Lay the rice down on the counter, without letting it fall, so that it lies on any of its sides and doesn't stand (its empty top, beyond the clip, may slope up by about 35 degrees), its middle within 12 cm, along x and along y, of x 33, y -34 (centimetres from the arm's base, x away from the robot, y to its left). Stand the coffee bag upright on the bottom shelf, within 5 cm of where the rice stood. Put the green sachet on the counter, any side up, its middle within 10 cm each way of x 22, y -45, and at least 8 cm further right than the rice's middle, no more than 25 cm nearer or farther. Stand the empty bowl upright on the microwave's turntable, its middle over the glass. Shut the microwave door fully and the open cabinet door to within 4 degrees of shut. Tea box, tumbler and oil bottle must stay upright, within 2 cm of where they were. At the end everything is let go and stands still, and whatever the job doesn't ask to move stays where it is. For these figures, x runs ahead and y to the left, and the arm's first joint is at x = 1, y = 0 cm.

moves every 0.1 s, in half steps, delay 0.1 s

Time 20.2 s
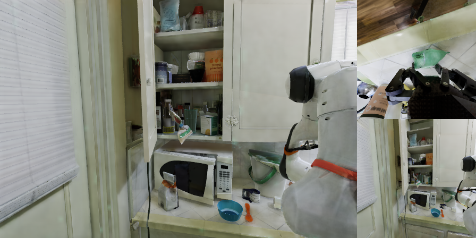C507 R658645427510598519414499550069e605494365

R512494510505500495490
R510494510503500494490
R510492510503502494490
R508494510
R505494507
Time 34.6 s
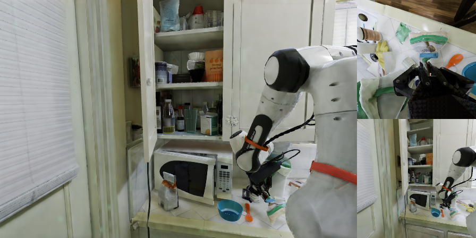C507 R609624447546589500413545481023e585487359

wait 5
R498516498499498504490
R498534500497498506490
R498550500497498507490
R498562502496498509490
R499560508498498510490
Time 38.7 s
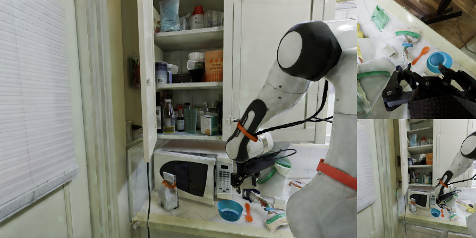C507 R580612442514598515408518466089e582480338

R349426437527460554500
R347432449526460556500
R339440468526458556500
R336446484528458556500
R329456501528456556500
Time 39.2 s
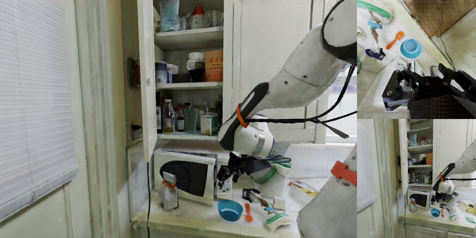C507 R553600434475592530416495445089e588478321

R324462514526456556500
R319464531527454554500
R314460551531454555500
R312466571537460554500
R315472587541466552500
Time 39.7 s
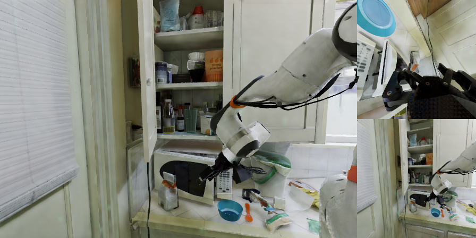C507 R524596434438572531438479425089e594479330

R356498605552490538500
R397522613555512522500
R434526593545516510500
R457536590544526506500
R471534592546536505500
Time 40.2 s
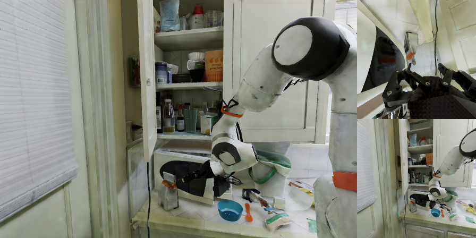C507 R507599446427550547441487420089e574482342

R474516574540528505500
R474504552528514503500
R469488537518504503500
R467472533513500507500
R466466528513498507500
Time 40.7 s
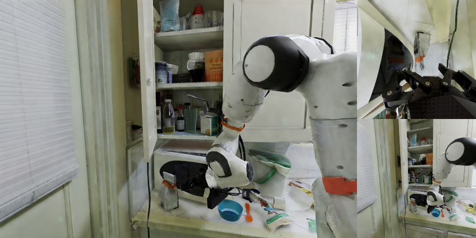C507 R508607453435543563430498429089e563485347

R465466524511498508500
R472474517509498506500
R480486510506500503500
R489496504
R496502499
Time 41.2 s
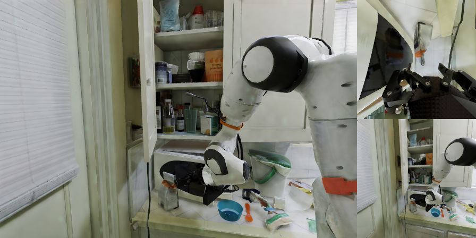C507 R504602456433537565430500428089e562485347

hold
hold
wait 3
R490508512
R477518524
R462526538
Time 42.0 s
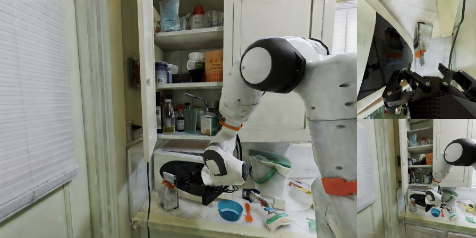C507 R503603456434537565430500428089e560486347

R453534546
R448538549
R450540552e410554524
R459536547e419550518
R466532542
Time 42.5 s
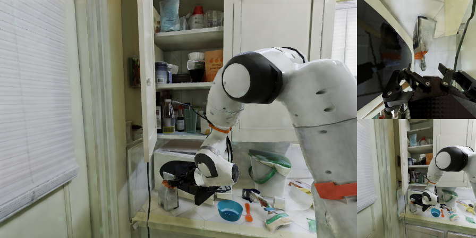C507 R495606463433536565431502428089e551491350

R476524528
R488514520
R495506513
R500500508
R501498506
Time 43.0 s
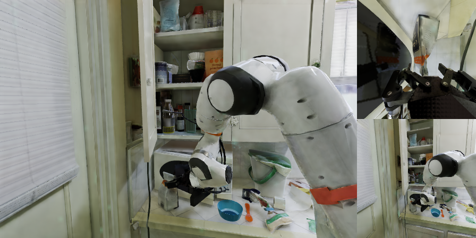C507 R492610467434537565431502428089e543496352

R501498504
hold
hold
hold
hold
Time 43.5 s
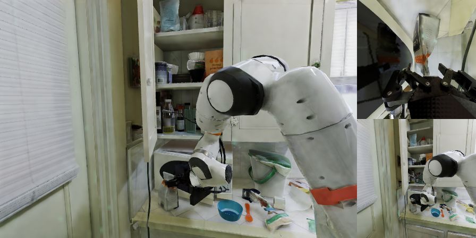C507 R492609467434537565430500429089e543496352

hold
hold
hold
hold
R500500498498498500460
R500500498498498500460
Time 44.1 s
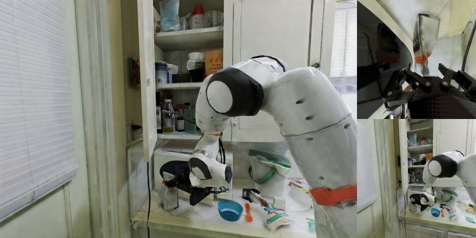C507 R492610467434537565430500429088e543496352

R500500498500498500460
R500500500500500500460
R500500500500500500460
R500500500500500500460
R500500500500500500460
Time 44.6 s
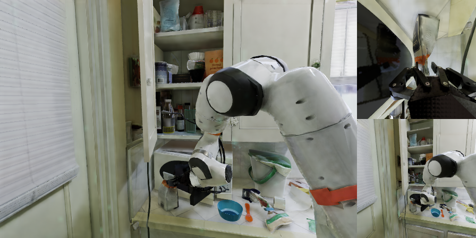C507 R492610467433538565430500428044e543496352

R500500500500500500461
R500500498500500500470
R500500498500500500473
R500500498500500500474
R500500498500500500474
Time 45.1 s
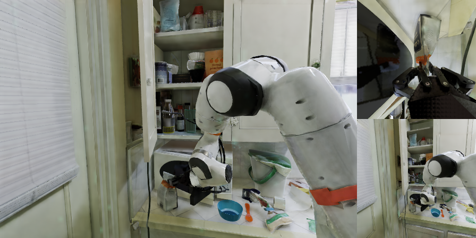C507 R492610467433537565430500428027e544496351

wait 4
R498468489
R495434481
R499390475497494495490
R503348474495488493490
R512316478491484492490
R521298484489482492490
R525296488491482492490
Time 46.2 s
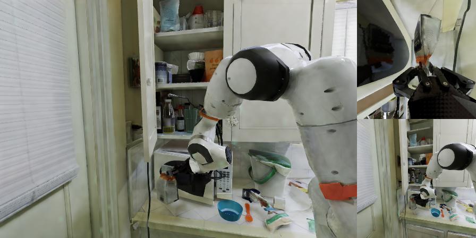C507 R491594464431545557437502423026e555488347

R524300490491484494490
R524308492494490497490
R523316496496496501490
R522320502501502506490
R525322509504506511490
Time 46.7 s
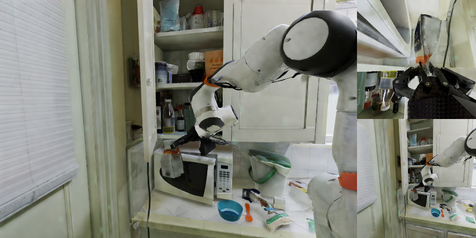C507 R496560465429552548445502417026e579480339

R527324517507512516490
R534324525509518518490
R535324531510520520490
R535326533512522521490
R524376523509516516490
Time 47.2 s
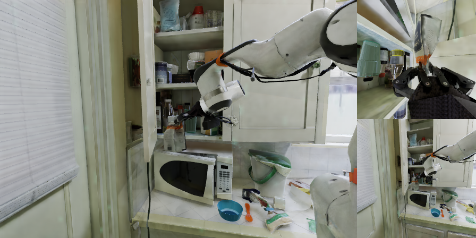C507 R501529469429543556439502421026e592479334

R514426515504510509490
R505468507501506504490
R503488505
R501492504
R501492504
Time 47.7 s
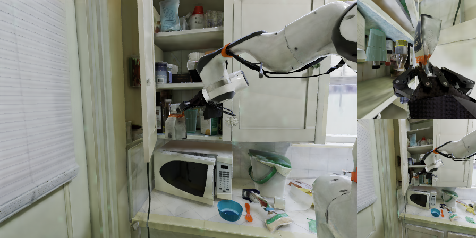C507 R504518471429538560436501423026e595479332

R501492504
R499494504
R499496504
R499496504
hold
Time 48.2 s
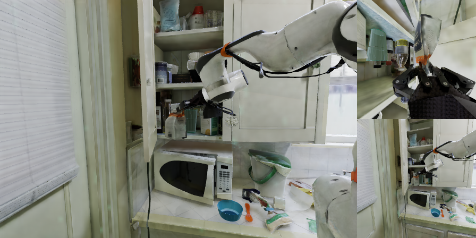C507 R504517471430538561435501424026e595479332

hold
hold
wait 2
R509504540500516498490
R518502579500532498490
R524504612501546496490
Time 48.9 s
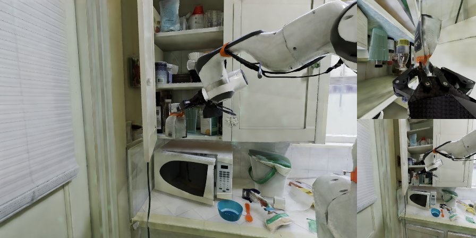C507 R505517473432538563432501427026e592479333

R522506630501552494490
R519510636501548494490
R518510634501542494490
R516510621501530496490
R520504612502520498490
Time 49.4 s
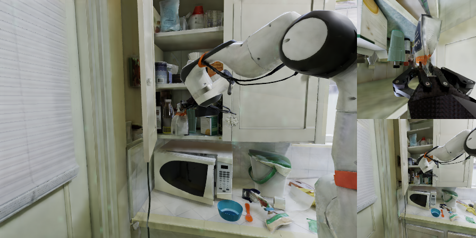C507 R509518493453540579415503447026e576481340

R521502595502510498490
R517500583
R510502555
R504502533
R499502516
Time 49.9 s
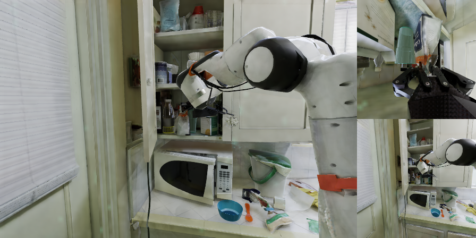C507 R512520508460540582411503455026e564486349

R497502506
hold
hold
hold
hold
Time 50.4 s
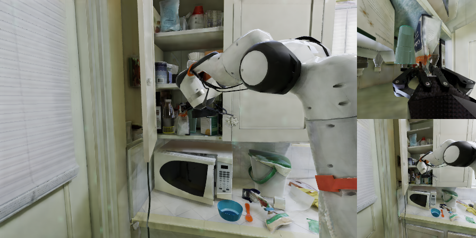C507 R512520509460540583411504455026e562486350

hold
hold
hold
hold
hold
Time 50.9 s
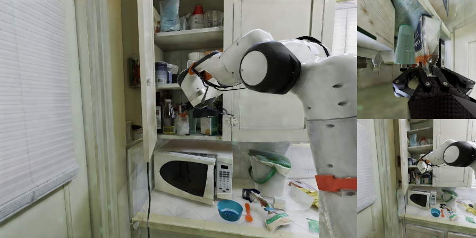C507 R512520509458539582412504453026e563486350

hold
hold
R500502498500500500514
R500502498500500500514
R500502498500500500514
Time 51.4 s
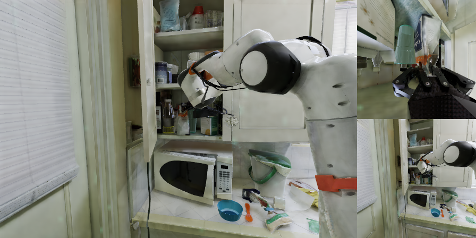C507 R512520509458539582412504453030e563486350

R500500498500500500507
hold
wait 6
R516486468
R532472437
R548458405
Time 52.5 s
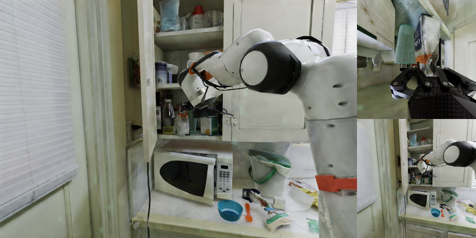C507 R512520509458539582412505453040e564486349

R557452378
R540472349492490500500
R522494325488480498500
R480536315481464490500
R445568315479452484500
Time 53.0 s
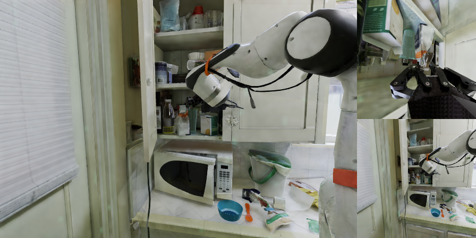C507 R519514492457543579414507449040e581480338

R423594325473444479500
R415606336474442475500
R416602340475450473500
R418592340475458471500
R426572330475476471500
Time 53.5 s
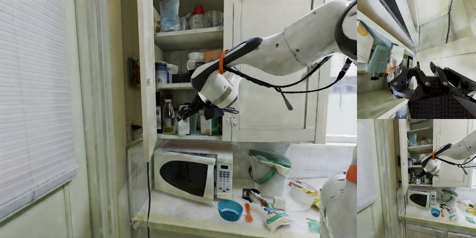C507 R503531463440561553437505423040e593479327

R439558324473494471500
R457534317473518471500
R472518314475536471500e512510382
R489500317479554472500e508516369
R500490323481564472500
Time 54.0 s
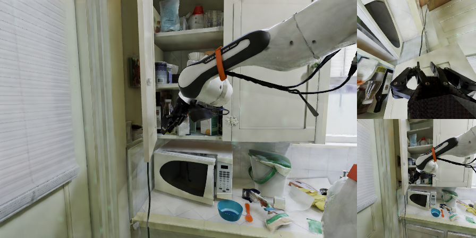C507 R488539430452579538439500421040e593479315

R507484330485572473500
R510482339485574471500
R497488365492578476500
R478492390497580481500
R453508436508582489500
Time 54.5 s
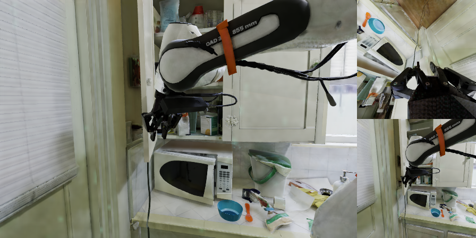C507 R484538394480590539414503449040e592482297

R432524471515580497500
R414538502522580504500
R401548520525578507500
R394550533526576511500
R389550540526574513500
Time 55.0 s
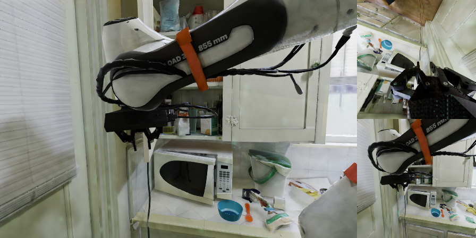C507 R472544385503585553401508493040e578483297

R405536572520560514500
R425522588512546514500
R444502591505532517500
R460492606496522520500
R472490619492514521500
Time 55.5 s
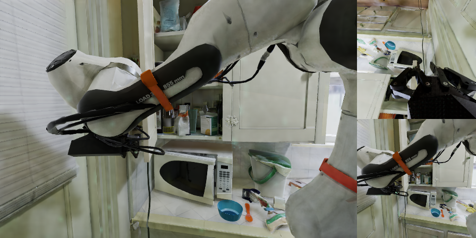C507 R461551395520575563403507523040e563481321

R481496590491510517500e503518616
R486498552496508511500
R485494515500506508500
R486486499505504505500
R490482498507504505500
